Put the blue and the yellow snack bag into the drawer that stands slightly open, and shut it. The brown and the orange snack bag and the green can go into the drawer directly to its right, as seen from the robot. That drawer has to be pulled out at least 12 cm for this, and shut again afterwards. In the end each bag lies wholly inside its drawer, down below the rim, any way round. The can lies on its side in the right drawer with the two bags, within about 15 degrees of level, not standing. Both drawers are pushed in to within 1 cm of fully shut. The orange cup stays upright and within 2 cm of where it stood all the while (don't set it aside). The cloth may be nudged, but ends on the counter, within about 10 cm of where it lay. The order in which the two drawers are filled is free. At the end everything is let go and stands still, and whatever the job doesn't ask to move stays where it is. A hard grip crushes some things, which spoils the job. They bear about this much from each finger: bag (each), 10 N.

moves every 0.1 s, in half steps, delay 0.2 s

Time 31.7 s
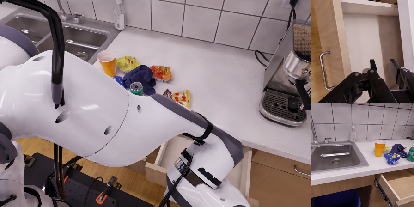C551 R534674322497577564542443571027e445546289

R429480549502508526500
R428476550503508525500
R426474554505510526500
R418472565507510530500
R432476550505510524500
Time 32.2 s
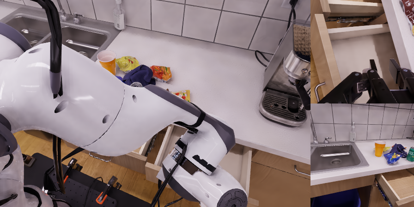C551 R525672333487573567553448567027e443546290

R432476552503510525500
R428474558506512528500
R421472568508514531500
R433476551505510524500
R432478552503510525500
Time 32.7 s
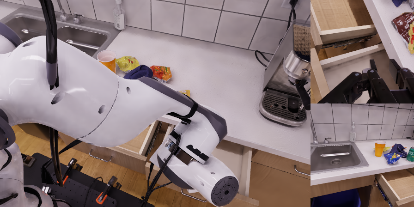C551 R516669345479566572563453561027e441545291

R429474555505512526500
R421472565505514531500
R433478547503510525500
R431478548503510525500
R427476553504512529500
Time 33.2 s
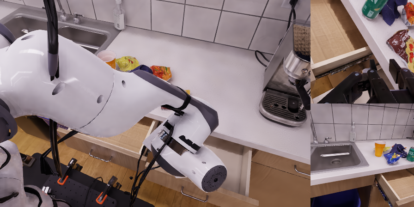C551 R507666357473558577572460556027e440544293

R422474562506512532500
R420476566507514537500
R421480565508514541500
R427490566506512542500
R436502564505510541500
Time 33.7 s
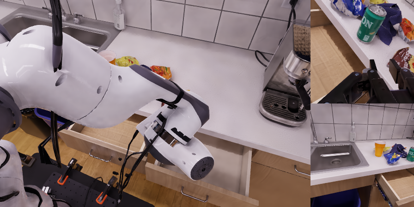C551 R499662368468548582580468550027e439544294

R449510549502506533500
R458522544502504533500
R467524536499504533500
R478524534500504530500
R484524532498504528500
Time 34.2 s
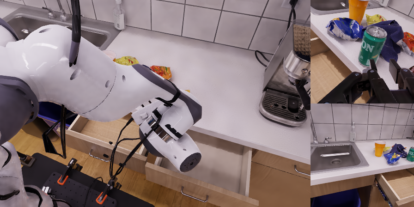C551 R490662380463535586588482545027e442546298

R486522528499502526500
R486520525498502524500
R485518521498502521500
R488512514496502518500
R488512514496500518500
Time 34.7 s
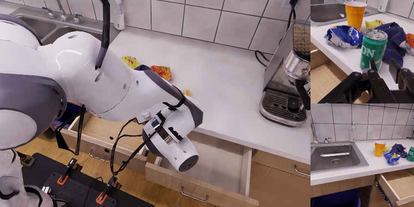C551 R489665385461528588590491543027e448550301

R486510515496500518500
R485512516499500518500
R487512512496502515500
R488510507495500514500
R488506504495500511500
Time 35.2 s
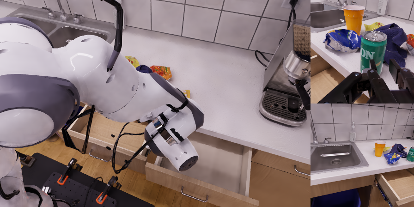C551 R489666388460524588590495543027e451552303

R488504501494500509500
R488502501494500509500
R487502499493500508500
R489502498495500506500
R490504497
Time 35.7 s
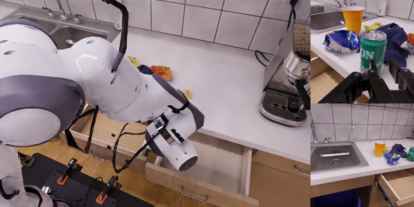C551 R488667388459523588591498542027e452553304

R492504496
R492504496
R492504496
R494504495
R495502496
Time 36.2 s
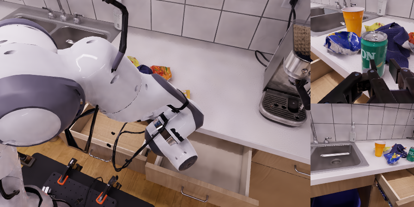C551 R488667389459523588591501542027e452553304

R498502497
hold
hold
R500500497499500498540
R499498498499500498540
R500498500499500498540
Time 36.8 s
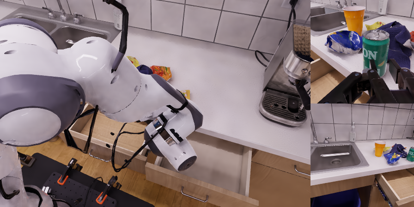C551 R487667388459523588591501542030e452553304

R500496500499500498540
R499496498499500498540
R499498498500500500531
R499498498500500500523
R500500500500500500514
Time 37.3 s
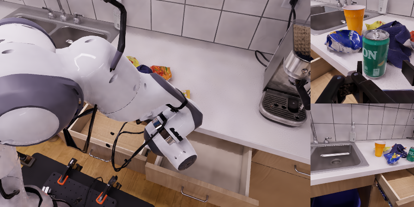C551 R487667388459524588591500542074e451552304

R500500500500500500505
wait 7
R497504512
R491506524
R482512543
R478514558
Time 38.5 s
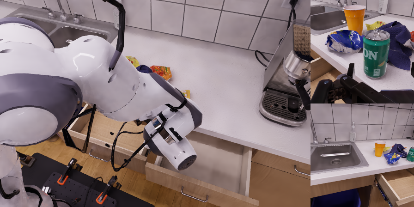C551 R486667389458525587590500543087e451552304

R478516565
R480520564
R491518549
R496520542502504503500
R501520539504506502500
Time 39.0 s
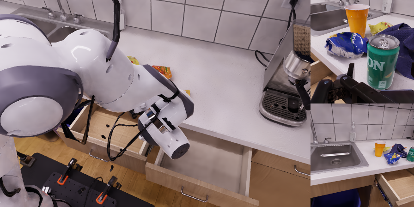C551 R480668398457526587590500544087e450552307

R504520539504506502500
R504520536504504502500
R504518536
R508518534
R509518536
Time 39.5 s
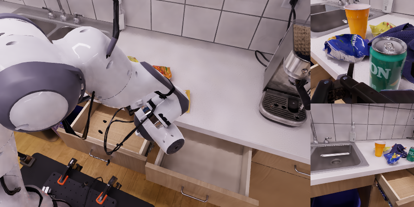C551 R478669401457526587590501544087e449553309

R510518537504504499500
R509518536504504499500
R512516531
R513514525504504499500
R517514523504504499500
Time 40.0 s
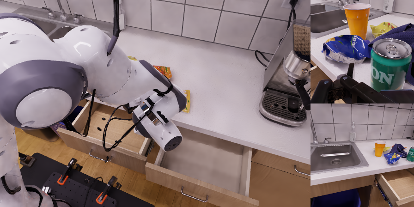C551 R476670404457526587590502544087e450553310

R517514520504504499500
R517512520504504499500
R517512520506504501500
R513512518
R508512511
R505506506
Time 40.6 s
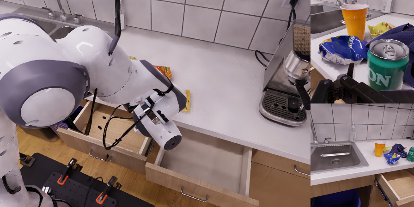C551 R478671406459525588591501542087e450554311

hold
R500494500
R499490498
R498490497
R496492495
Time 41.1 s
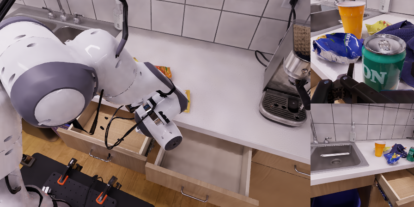C551 R479673407459525588591501542087e452556312

R495492496
R496492495
R496494495
R498494494
R498494494
R498496494
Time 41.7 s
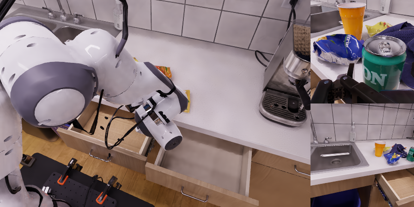C551 R479672408459524588591501542087e452556312

R498496494
R496498495
R496498495
R498498497
hold
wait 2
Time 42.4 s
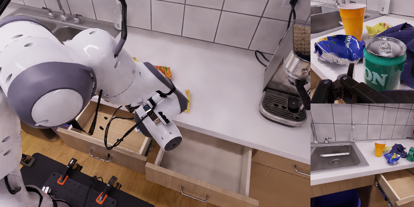C551 R478672407459524588591501542087e452556312

hold
R500502500499500498460
R500502500499500498460
R500502500499500498460
R500502500499500498460
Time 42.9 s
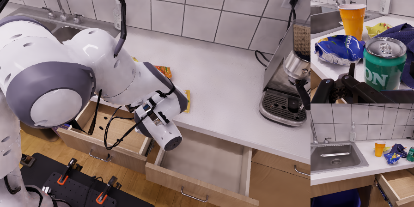C551 R478672407459524588591501542075e452555312

R500502500499500498460
R500502500499500498460
R500502500499500498460
R500502500499500498460
hold
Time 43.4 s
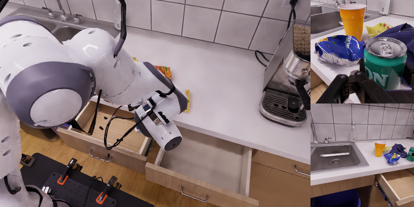C551 R478672407459524588591501542058e451555312

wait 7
R500488500
R502472496
R506450488
R510428480
R522432469496496501490
R532440459492494499490
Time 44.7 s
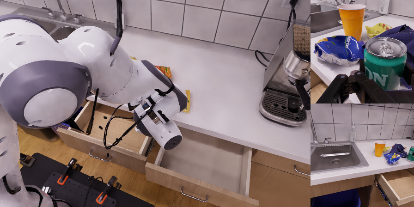C551 R479669406460525588591498542058e449553310

R551460448485494496490
R565478440481492494490
R564488448481492494490
R572492450481492494490
R576496452480490493490
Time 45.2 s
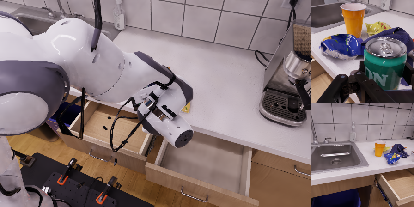C551 R487663397458536584589496546058e445549305

R581498448478490491490
R564496463484492495490
R566496462484492495490
R570500456482492496490
R579504449478490494490
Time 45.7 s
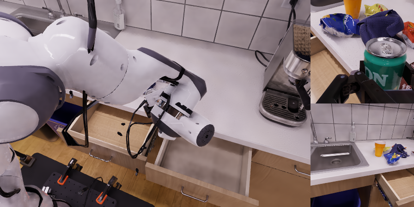C551 R498663387458549577585493551058e446549302

R568504460483494497490
R572508460482492496490
R574514456479492495490
R581518448476490495490
R570516461480492497490
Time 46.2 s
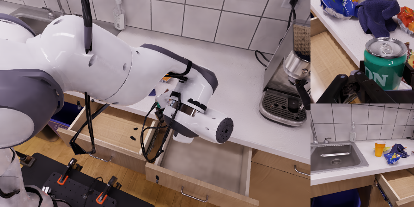C551 R509663377459560568582492557058e447549301

R572516460480492497490
R573516454479492495490
R581518445476490495490
R568514458480492497490
R571516455480492497490
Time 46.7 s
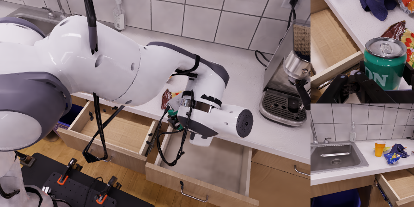C551 R521664368461572558578492562058e450551302

R573518451480492497490
R579518442476490495490
R566516454480492500490
R566516452479492498490
R569518449478492497490
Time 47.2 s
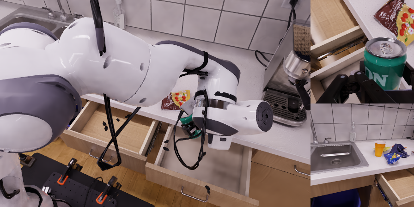C551 R534665359466581548574492566058e454554302

R575518440475490496490
R562518452480494500490
R563526451476492498490
R565534447472490493490
R565538447470488492490
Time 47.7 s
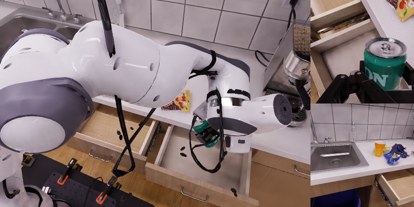C551 R545667350471588537570493571058e458557304

R567554449472486486490
R566570452473484480490
R553570461477484482490
R541582465477480479490
R532592466476478478490
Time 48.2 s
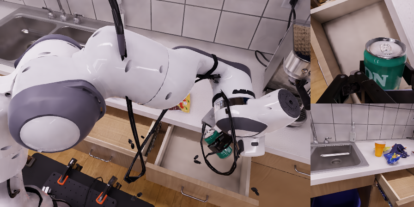C551 R556673341480595523564495576058e461560306

R520580470480480483490
R515588469479480481490
R517592465478478477490
R514578468481480481490
R511586465479478481490
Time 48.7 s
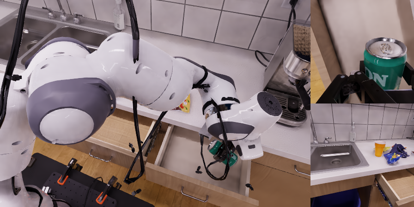C551 R562686338495599511555494583058e463563310

R514590462476478478490
R514578465479480481490
R512584466479480481490
R517586465479478478490
R517580465479480478490
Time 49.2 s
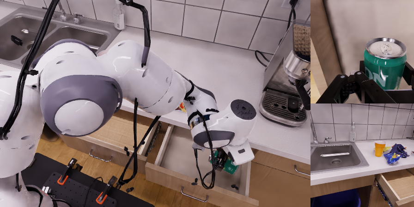C551 R564699334509600501545495589058e464567315

R512574466479480481490
R509564471481484487490
R508556474484488492490
R508554477488492497490
R508556477490494500490
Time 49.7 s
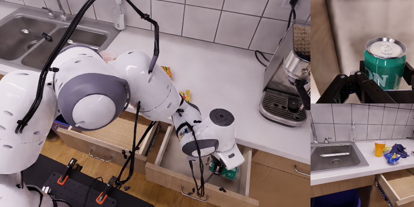C551 R566710332522597495537497593058e466573320

R507546480493494500490
R510546483494496502490
R509544486495496504490
R509544488495496504490
R511540492
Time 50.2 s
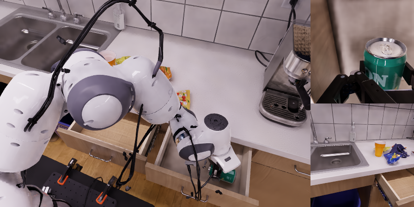C551 R566716330523597493536498593058e467576323

R512540493
R514540495
R514542495
R512544496
R511542495
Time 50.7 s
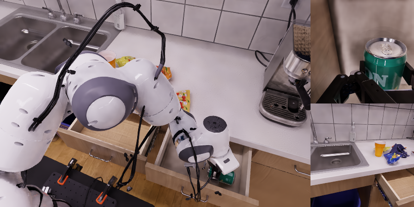C551 R566719330523597492535499594058e468578323

R511536495
R512532493
R512526493
R512524496
R511524495
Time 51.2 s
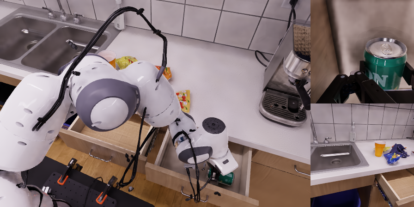C551 R566721330524597491535500594058e469580324

R509524496
R508524494
R506518495
R503510498
hold
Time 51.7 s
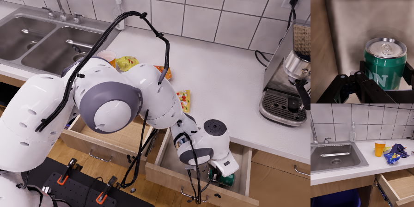C551 R567724329523597492534500594058e471582324

R497496502
R492498503
R493496500
R493496500
R493498500
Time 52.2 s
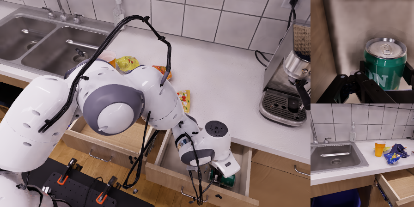C551 R568724329523597492534500594058e471584324

R494498499
R494498499
R494498499
R494498499
R494498499500500500514
R494498499500500500509
R494498499500500500509
R496498498
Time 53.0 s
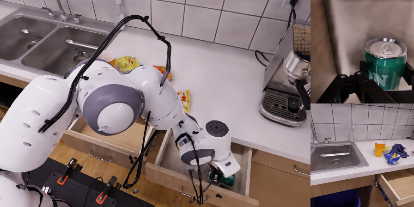C551 R568724329522597492534500594064e471583324

R496498498
R496498498
R496498498
R496500498
hold
hold
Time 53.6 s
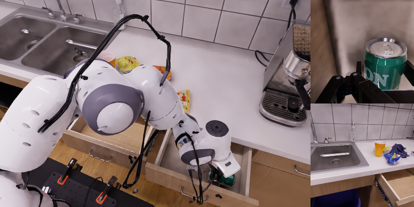C551 R567724329522597492534500594067e471583324

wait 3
R498486501
R497472502
R491452504
R485434503
R479418505
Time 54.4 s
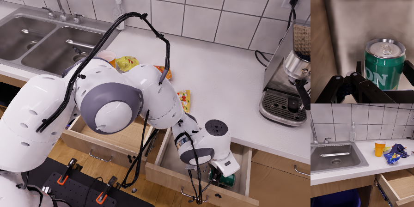C551 R567722330523597492534500594067e469580324

R473408507500500503500
R472396516501492512500
R471388521501484519500
R475386526503478520500
R479386523500476520500
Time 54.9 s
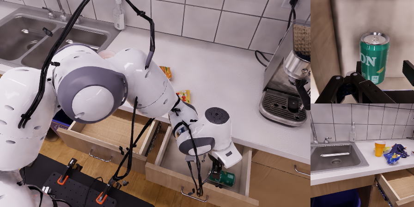C551 R564708333521597493532500595067e463572323

R486398518499478518500
R492412516497480517500
R499430513497484512500
R506446508496486508500
R510468500494492505500
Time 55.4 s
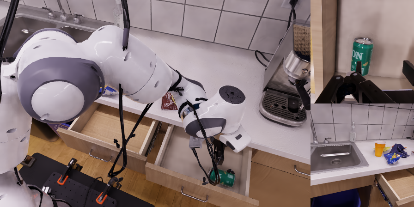C551 R559687339508600500518499598067e456561316

R514484495492494503500
R516494491493498500500
R518498491493498500500
R518498491493498500500
R518498491493500500500
